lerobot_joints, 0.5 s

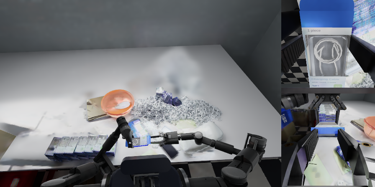R joints -46 38 13 -106 142 29 -94, 377 -89 237, 9 96 -27, 100 -9 1, 37. L joints -118 -111 140 -107 -21 131 -154, 387 62 180, -2 -17 -98, 100 -7 -1, 69. Camera -88 20 1280, 67 -3 -74, -6 -100 -1
{"right_j1.pos": -46.5, "right_j2.pos": 37.6, "right_j3.pos": 13.1, "right_j4.pos": -105.8, "right_j5.pos": 141.9, "right_j6.pos": 28.7, "right_j7.pos": -94.2, "right_grip.pos": 50, "left_j1.pos": -117.7, "left_j2.pos": -110.9, "left_j3.pos": 140.2, "left_j4.pos": -107.0, "left_j5.pos": -20.8, "left_j6.pos": 130.5, "left_j7.pos": -154.0, "left_grip.pos": 92}

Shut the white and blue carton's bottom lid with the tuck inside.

{"right_j1.pos": -46.3, "right_j2.pos": 38.7, "right_j3.pos": 12.5, "right_j4.pos": -105.5, "right_j5.pos": 141.3, "right_j6.pos": 27.8, "right_j7.pos": -93.7, "right_grip.pos": 49, "left_j1.pos": -118.4, "left_j2.pos": -111.4, "left_j3.pos": 140.1, "left_j4.pos": -106.4, "left_j5.pos": -21.0, "left_j6.pos": 130.6, "left_j7.pos": -154.1, "left_grip.pos": 84}
